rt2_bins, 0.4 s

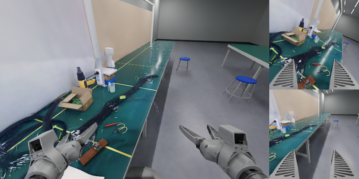R 215 -252 227, 93 1 -37, 0 -100 -3, 119. L 211 262 222, 93 1 -37, 15 -93 33, 119. Base. Camera -115 25 639, 85 0 -53, -1 -100 -1

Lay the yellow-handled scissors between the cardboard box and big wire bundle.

0 128 128 128 128 128 128 2 128 128 128 128 128 128 2 144 128 122
